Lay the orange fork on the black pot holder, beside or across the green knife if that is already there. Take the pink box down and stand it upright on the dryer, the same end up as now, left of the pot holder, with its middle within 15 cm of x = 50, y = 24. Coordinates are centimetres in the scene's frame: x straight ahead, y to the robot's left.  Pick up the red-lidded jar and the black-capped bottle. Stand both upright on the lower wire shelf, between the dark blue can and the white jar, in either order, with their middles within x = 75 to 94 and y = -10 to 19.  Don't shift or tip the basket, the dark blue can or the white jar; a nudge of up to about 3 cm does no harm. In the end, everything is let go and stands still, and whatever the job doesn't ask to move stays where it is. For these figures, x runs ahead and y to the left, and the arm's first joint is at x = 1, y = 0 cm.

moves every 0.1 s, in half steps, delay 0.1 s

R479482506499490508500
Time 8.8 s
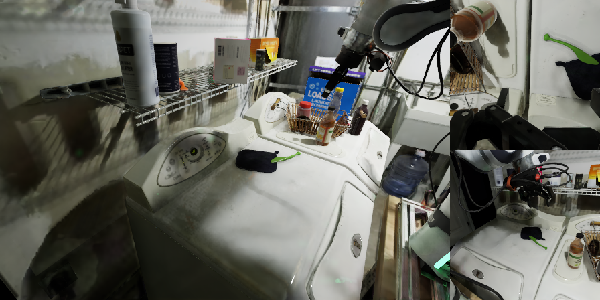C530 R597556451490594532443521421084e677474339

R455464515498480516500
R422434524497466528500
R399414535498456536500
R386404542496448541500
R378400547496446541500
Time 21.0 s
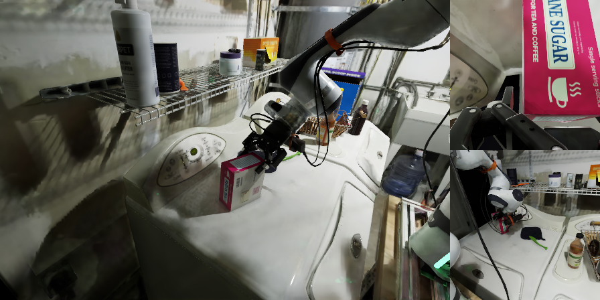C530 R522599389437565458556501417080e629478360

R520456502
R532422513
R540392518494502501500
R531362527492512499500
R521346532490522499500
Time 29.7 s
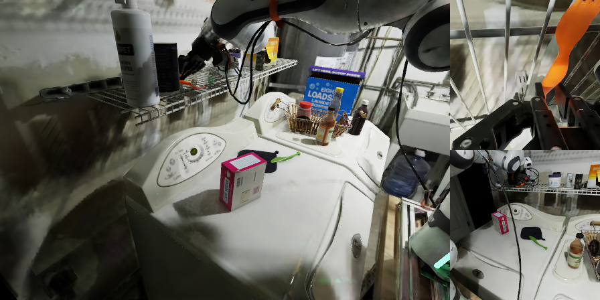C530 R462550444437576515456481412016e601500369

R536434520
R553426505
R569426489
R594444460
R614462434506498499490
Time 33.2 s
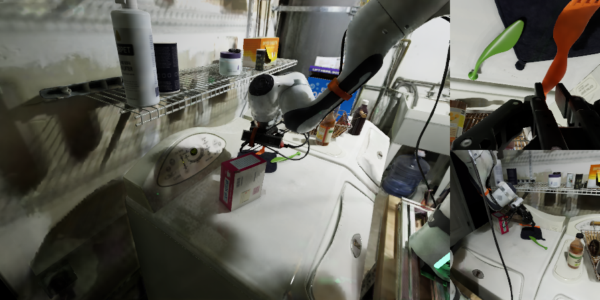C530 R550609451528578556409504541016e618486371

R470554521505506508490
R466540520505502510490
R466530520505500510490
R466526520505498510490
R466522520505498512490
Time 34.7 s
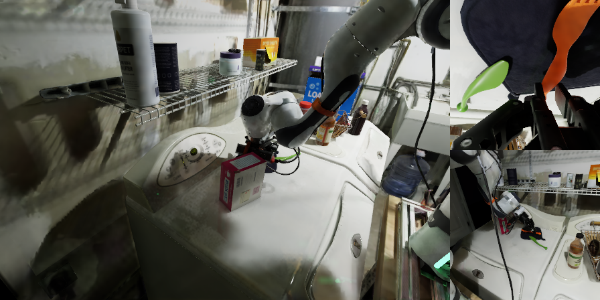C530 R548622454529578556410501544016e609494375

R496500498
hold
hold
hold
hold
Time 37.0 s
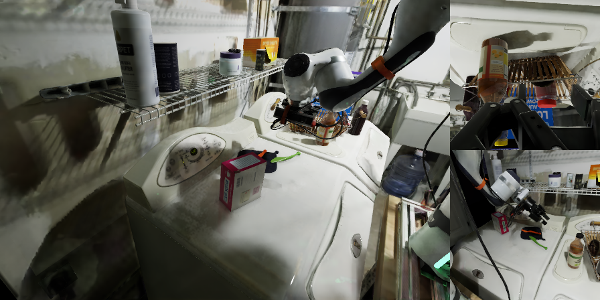C530 R586582466539566565415499553050e642475365

R662442533511510489500
R635474544509508489500
R610498551509508489500
R568506533505504491500
R534508517
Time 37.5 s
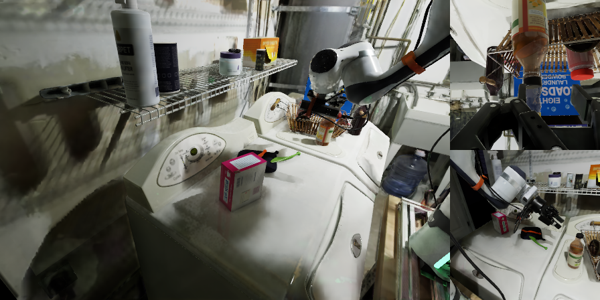C530 R612574475547558567418500558050e656472362

R511506505
R502504500
hold
hold
hold
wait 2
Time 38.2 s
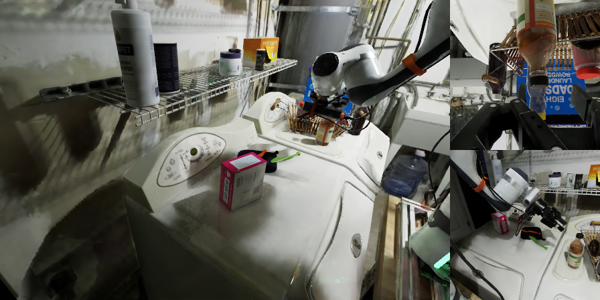C530 R615575476548557567418500558050e656473362

hold
hold
R513502513500488500500
R525506524500476500500
R542512536498468500500
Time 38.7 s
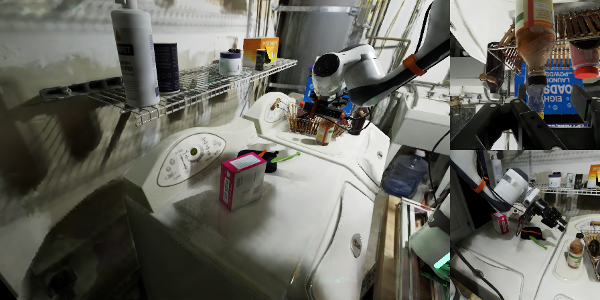C530 R615575477546556569417500555050e656472362

R554514539498464502500
R552516539496468502500
R546516537498474502500
R532518537498484502500
R520518536500492502500
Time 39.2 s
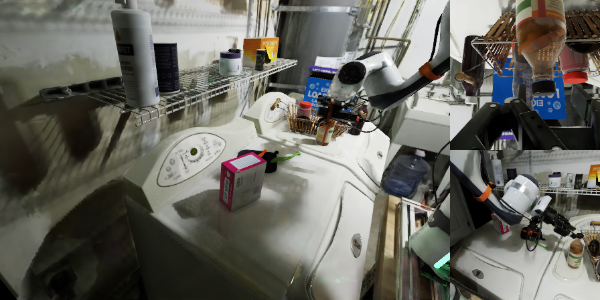C530 R623580486531557576407501537050e660472363

R512520535
R508520539
R504512534
R501504530
R498496522
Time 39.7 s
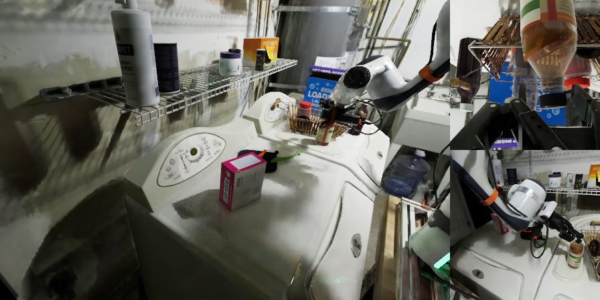C530 R626584489529558576406500535050e658473366

R500492518
R500492516
R500492516
R499494514
R499496510
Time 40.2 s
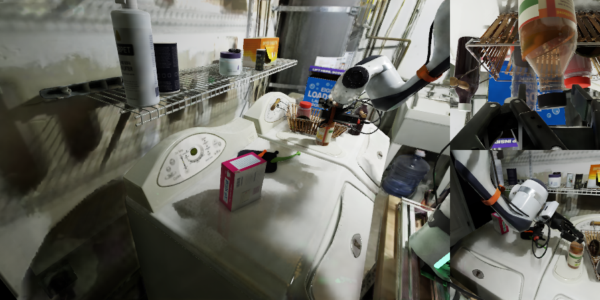C530 R626584491529557577406500535050e657473367

R498498504
hold
R496500498
R496500498
hold
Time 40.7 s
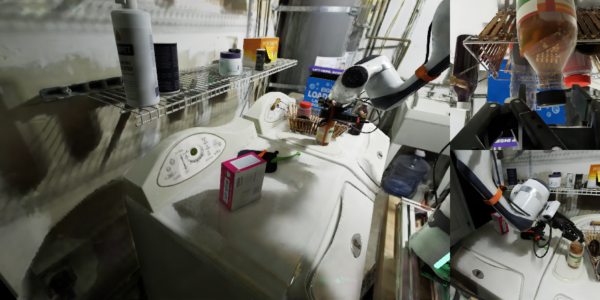C530 R626583492529557577406500535050e656473367

hold
hold
R502500500500500500460
R502500500500500500460
R502500498500500500460
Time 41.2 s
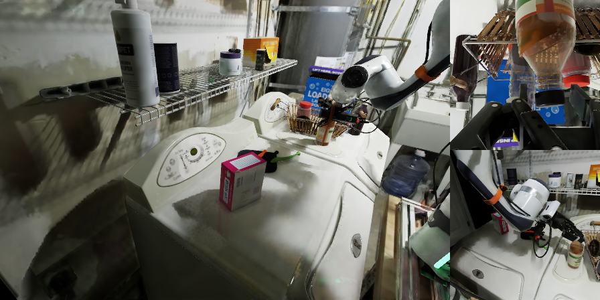C530 R625583492529557577406500535042e656473367

R502500498500500500463
R502500498500500500470
R502500498500500500470
R502500498500500500470
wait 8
R500482498
R500464498
R495432494500498500490
R489398491
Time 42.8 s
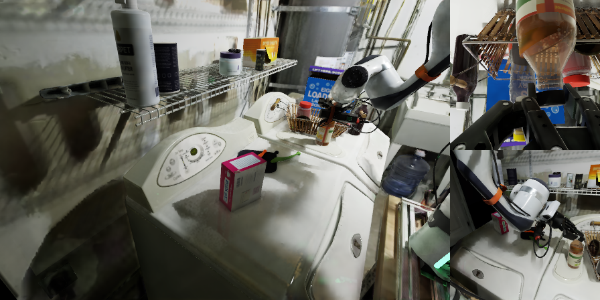C530 R625583492528557577406500535031e657473366

R468364481500490498490
R451342469500486498490
R427334453502480498490
R413336441500476498490
R404342432500472496490
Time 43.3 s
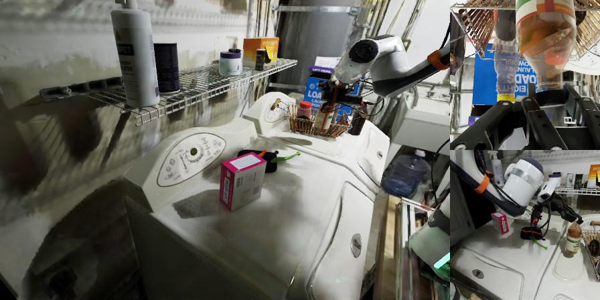C530 R616563489521557579404498527031e667472358

R402346428500470496490
R402348430500470496490
R402348432500470496490
R401346436499470494490
R399344438499470494490
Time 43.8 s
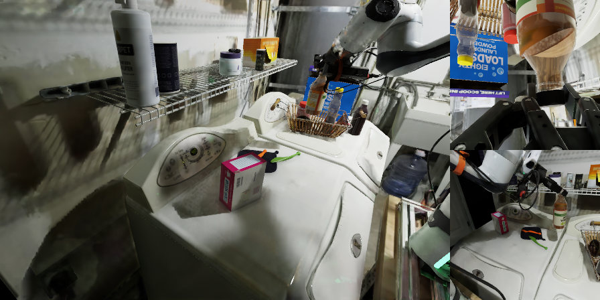C530 R596538477504557582400498507031e679474349

R395348439499470494490
R391352439500470496490
R381370436500470496490
R374386431500470496490
R362412426499468494490
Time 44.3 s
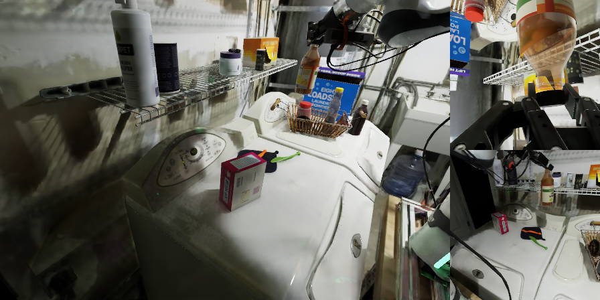C530 R576514466488556582401498487031e682475347

R349434421497468494490
R339454420497468494490
R329464421497470494490
R323468422499468494490
R319466422500468496490
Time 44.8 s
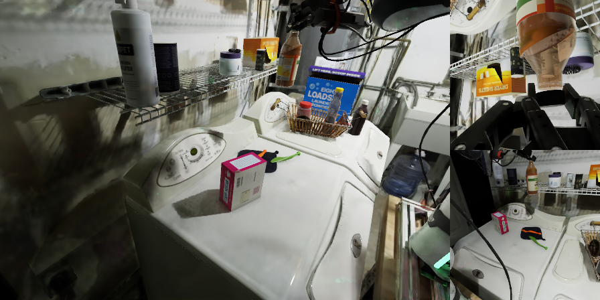C530 R551506450473557578405499468031e676473350

R317464423500466498490
R315464423498464498490
R318466435498468498490
R321466446500470498490
R328470472500478500490
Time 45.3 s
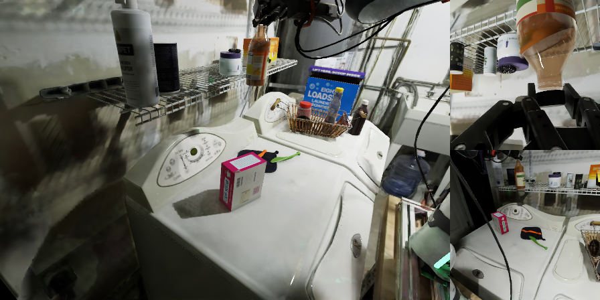C530 R522504435460557571413500451031e661472354

R332474491500482500490
R340480513500488500490
R346482524500492500490
R356484529500494500490
R366486528500494500490
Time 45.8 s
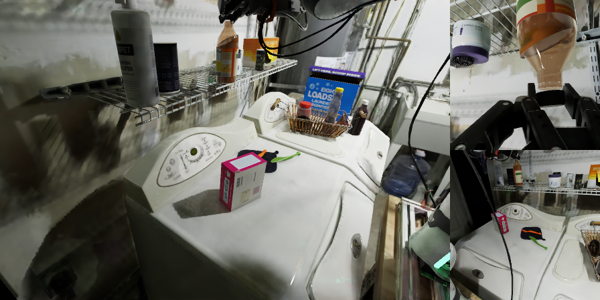C530 R498503435455557569416500445031e642474359

R386490526
R404494526
R426500522
R442504518
R457508511
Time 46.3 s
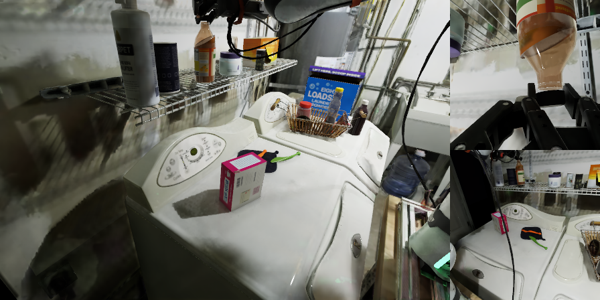C530 R482505439454556569417501444031e626480362

R466510506
R476510502
R480510500
R484508500
R484506500
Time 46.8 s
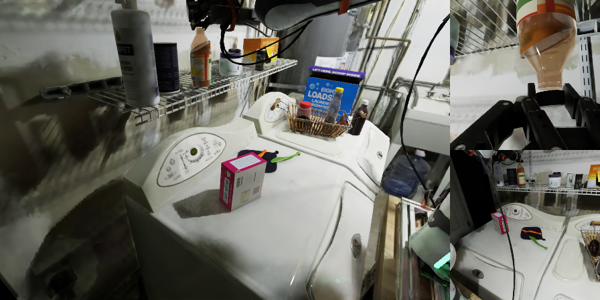C530 R479509440455557569417502445031e622482363

R486502497
R486498497496496504490
R486498497496496504490
R486498497496496504490
R485498495
R485498495
R487498495
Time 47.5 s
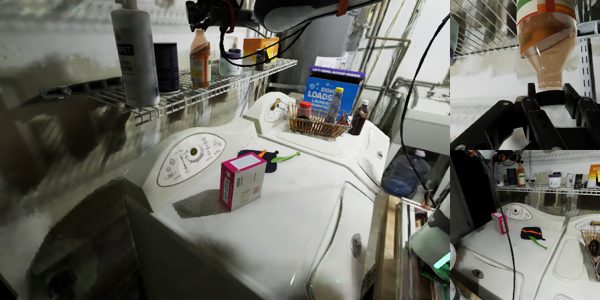C530 R479510441455557569417502444031e622482364

R490498497
R494498497
R494498499
R496498498
R496498500
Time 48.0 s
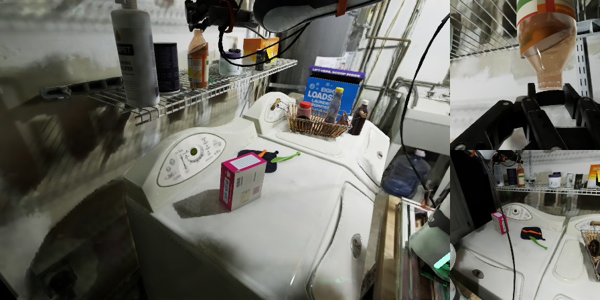C530 R478510440453557567417499444031e621482364

R498498500
hold
hold
hold
hold
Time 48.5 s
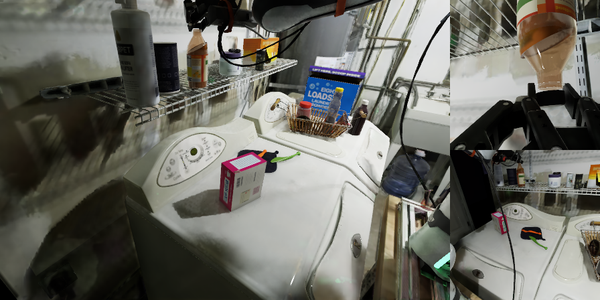C530 R477510440453557567418499443031e621483364

hold
hold
R502500500500500498540
R502500500500500498540
R504498498500500498540
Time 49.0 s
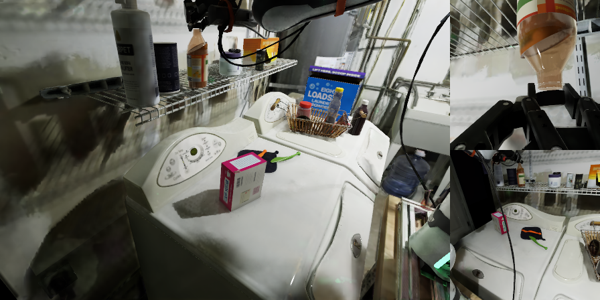C530 R477509440453557567418500443035e621483364

R506504495500502498540
R518510480498502498537
R528510465498502496528
R556506442498502496519
R586506421498504496510
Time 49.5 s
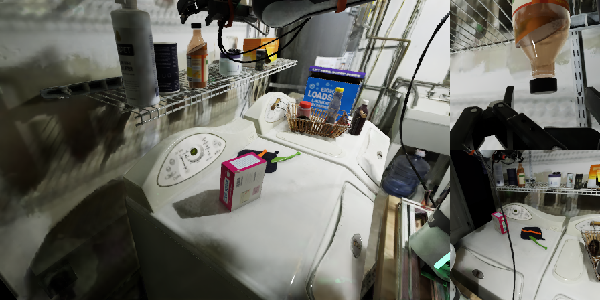C530 R476506439451556567419499442079e623482363

R622514421500508496500
R651522426500512496500
R671544464498518496500
R681564499495524494500
R680584544495532494500
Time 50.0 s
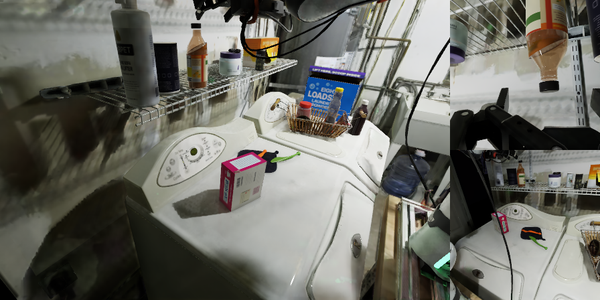C530 R492504429454557568417499444085e637475359

R673596576494536497500
R665602597494540497500
R658604604496542498500
R654600605496542498500
R649598601496542498500
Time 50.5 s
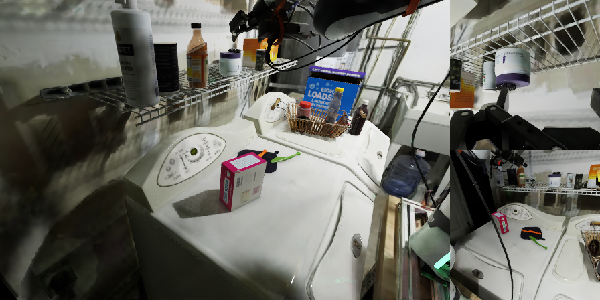C530 R518518445470561574407500463085e649473358

R647594599496542498500
R647590599496542498500
R645590599496540500500
R643590600498540500500
R637592602498540500500
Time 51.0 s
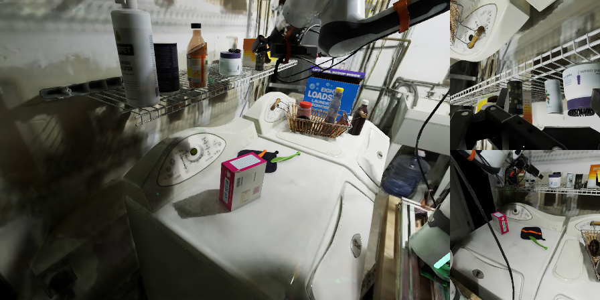C530 R543532467490564576401500487085e651473360

R630594605498540500500
R620596610498538500500
R615596615498536500500
R607594620498534502500
R602590626500534504500
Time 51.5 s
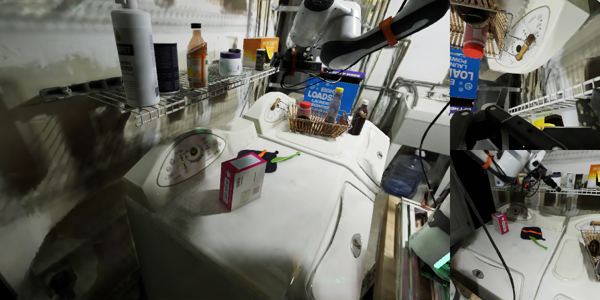C530 R567547487509567574401501511085e648474365

R600590628500534504500
R598592629498534504500
R596594629498534504500
R594594629498536504500
R594594629498536504500
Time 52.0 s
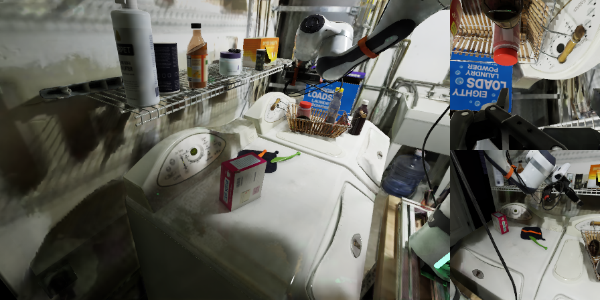C530 R588561511523568569405501531085e639479376

R592594631498536504500
R586598626498534504500
R581600622498532502500
R565596606498526500500
R552590591500522500500
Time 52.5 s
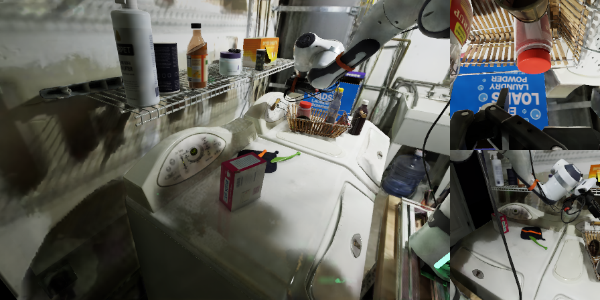C530 R606577532536571561414500551085e630490392

R529562561500514500500
R512538535502508500500
R502516516
R500506504
R502504498
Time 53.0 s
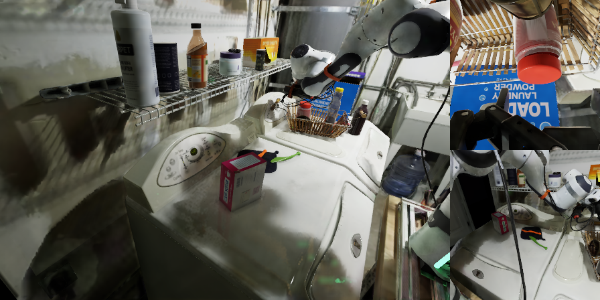C530 R611586542540571558418500557085e626499402

R506508495
R506510495
R506508495
R506506495
R501504494
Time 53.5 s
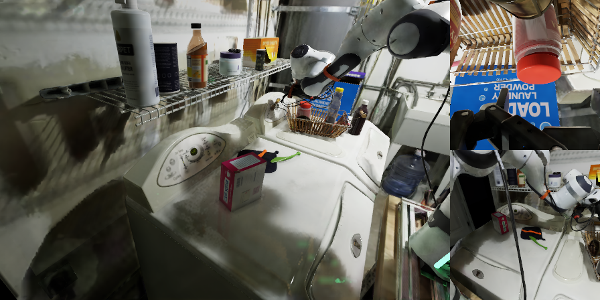C530 R611586543541571558418500557085e626500402

R499502494
R497500494
R499500494
R500500496
hold
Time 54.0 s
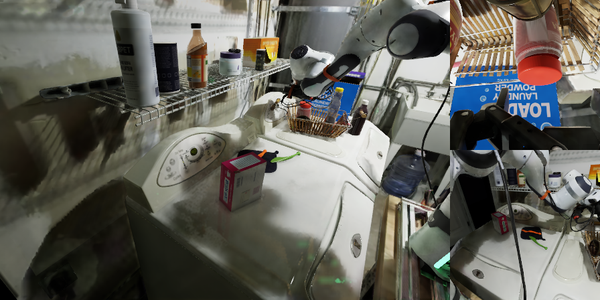C530 R611587542541570558419500558085e625500402

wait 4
R507510507
R514522519
R523536530
R527550543
R529558551
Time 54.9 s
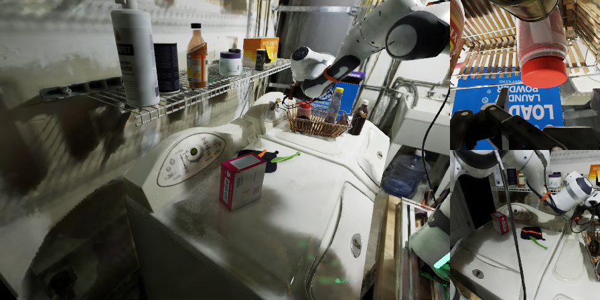C530 R613589543542571557419500559085e625501403

R528558559
R522552560
R518546558
R512538553
R507532548
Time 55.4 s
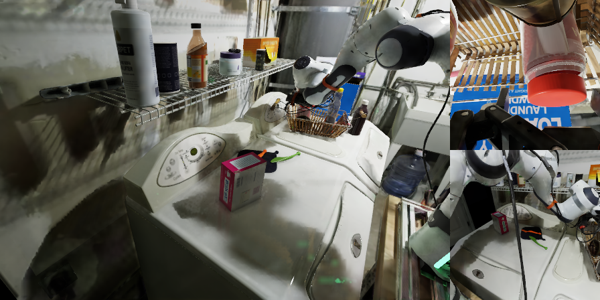C530 R620598548542571557420500559085e625507408

R502522538
R497514530
R497508524
R496506523
R496506521
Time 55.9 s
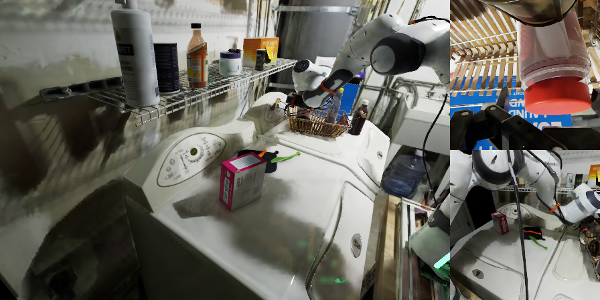C530 R621601551542570557420499560085e625511411

R498508518
R498508516
R497508512
R497504506
R496502502
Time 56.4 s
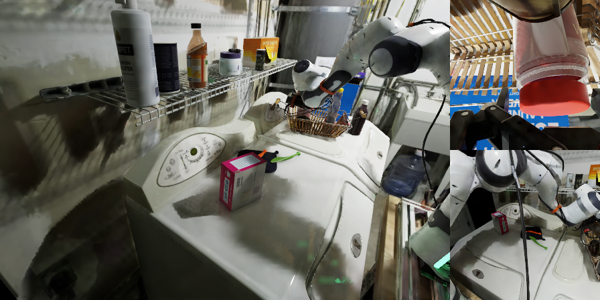C530 R621602554541570558419500558085e626512412

hold
R498498496
R500498496
R502498496
R502498496
R502498496
R502498496
R502498496
R502498496
R502498496
R502498496
R502498496
R502498496
R502498496
R502498496
R502498496498500500460
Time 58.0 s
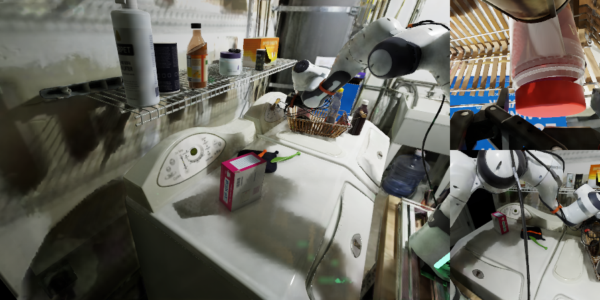C530 R620602554541570558418500558085e626513413

R502498496498500498460
R502500496498500498460
R502500496498500498460
R502504496498502500460
R502504496500502500460
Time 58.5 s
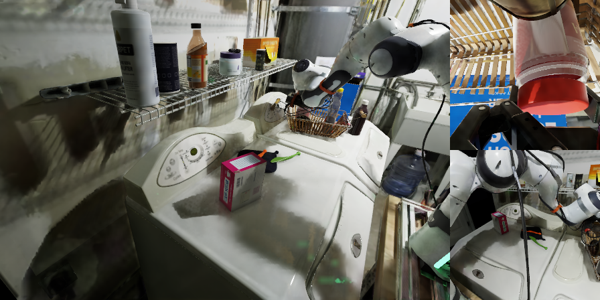C530 R620601554541571558418500558065e626512412

R502504496500502500460
R502504496
R502504496
R502504496
R502504496
R502504496
R502504498
R500504498
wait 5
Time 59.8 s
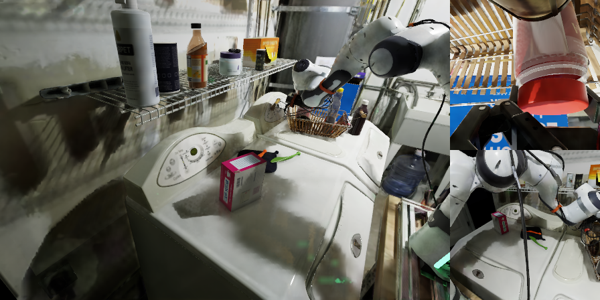C530 R620601554541571558419500558064e626512412

R500486500
R500470500
R500434500
R498398502
R495352507
R495320507
R486306497500490500490
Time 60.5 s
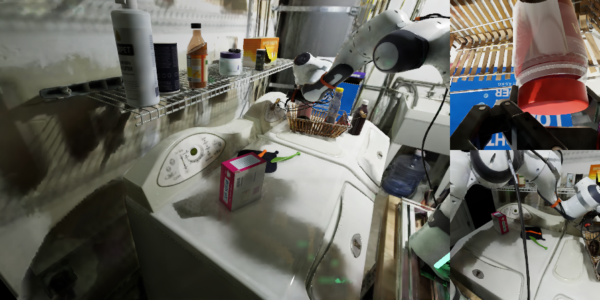C530 R621592553543571556420500560064e627508409

R477304490500484498490
R454318469500476498490
R438336448500470500490
R419354422500462500490
R409366403500456498490
